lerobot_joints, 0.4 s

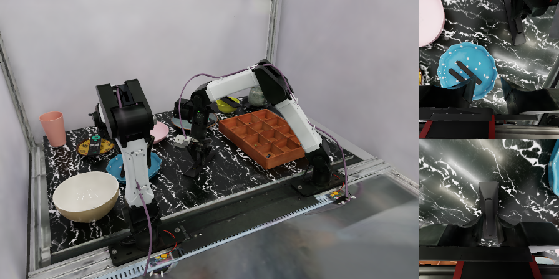R joints 46 127 101 -61 -22 -82, 282 26 33, -22 29 -93, 79 61 0, 29. L joints 2 87 53 -38 42 63, 297 226 82, 25 -66 -71, -93 -37 2, 61. Camera -633 421 705, 78 -37 -51, -44 -90 0
{"right_j1.pos": 45.7, "right_j2.pos": 127.5, "right_j3.pos": 101.2, "right_j4.pos": -60.8, "right_j5.pos": -21.6, "right_j6.pos": -81.6, "right_grip.pos": 34, "left_j1.pos": 1.9, "left_j2.pos": 87.0, "left_j3.pos": 52.8, "left_j4.pos": -38.3, "left_j5.pos": 42.0, "left_j6.pos": 62.9, "left_grip.pos": 73}

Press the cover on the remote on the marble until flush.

{"right_j1.pos": 45.6, "right_j2.pos": 127.0, "right_j3.pos": 104.1, "right_j4.pos": -64.7, "right_j5.pos": -21.7, "right_j6.pos": -81.7, "right_grip.pos": 36, "left_j1.pos": 1.9, "left_j2.pos": 87.0, "left_j3.pos": 52.8, "left_j4.pos": -38.3, "left_j5.pos": 42.0, "left_j6.pos": 62.9, "left_grip.pos": 73}
